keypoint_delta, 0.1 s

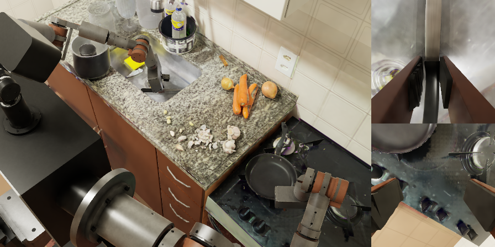R 352 1082 489, 19 96 19, 98 -17 -11, 72. L -104 1254 1129, 20 98 2, 8 0 -100, 17. Camera 1285, 0 80 60, 100 0 0

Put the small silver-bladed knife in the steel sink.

R500500500500500500500500500 L500505498499500505500501492
